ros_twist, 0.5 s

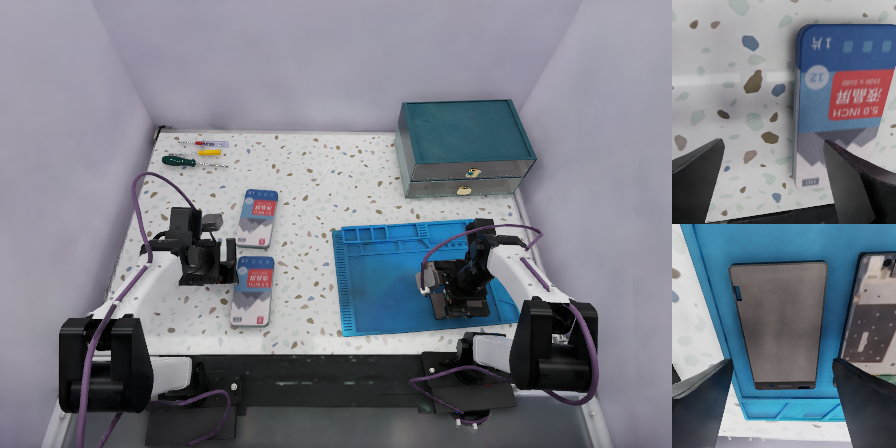R 159 -326 42, -2 19 -98, 100 0 -2, 83. L 242 261 65, 35 -16 -92, -8 -99 14, 80. Camera -158 30 957, 51 -6 -86, -8 -100 2

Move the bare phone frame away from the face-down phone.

right_twist: {linear: {x: -0.001, y: 0.001, z: 0.000}, angular: {x: 0.00, y: 0.00, z: 0.00}}
right_gripper: {position: 0.083}
left_twist: {linear: {x: 0.000, y: 0.000, z: 0.000}, angular: {x: 0.00, y: 0.00, z: 0.00}}
left_gripper: {position: 0.079}
